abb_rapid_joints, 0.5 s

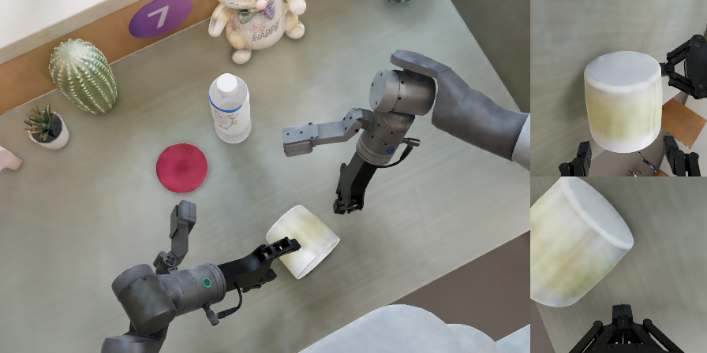R joints 31 49 -59 -89 17 51 66, 281 -158 42, -30 46 -84, 80 -35 -48, 0. L joints 0 26 31 -106 -134 46 58, 244 -30 89, -6 -77 -64, 24 -63 74, 72. Camera 146 47 1149, 21 -11 -97, -45 -89 0
T_ROB_R: MoveAbsJ [31.2,48.9,-58.7,-89.1,17.3,50.8,66.3], vmax, fine, tool0;
T_ROB_R: g_MoveTo 0.0;
T_ROB_L: MoveAbsJ [-0.1,26.4,31.3,-106.2,-133.8,46.4,57.6], vmax, fine, tool0;
T_ROB_L: g_MoveTo 71.9;

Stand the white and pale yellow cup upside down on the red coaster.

T_ROB_R: MoveAbsJ [36.4,47.1,-65.2,-90.7,20.6,53.0,62.3], vmax, fine, tool0;
T_ROB_L: MoveAbsJ [-1.9,22.4,33.1,-101.2,-129.4,47.4,55.1], vmax, fine, tool0;
T_ROB_L: g_MoveTo 72.3;
